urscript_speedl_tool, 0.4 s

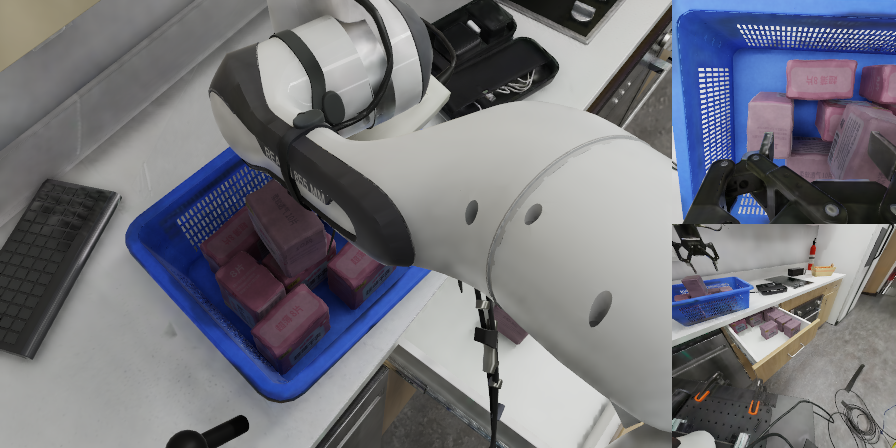R -20 660 435, 5 100 -5, -68 0 -73, 81. Camera 851, -4 87 50, 100 4 0

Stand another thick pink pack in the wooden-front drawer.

speedl(in_tool([-0.063, 0.115, 0.019, 0.03, -0.11, 0.34]), a=5)
rq_move(1)
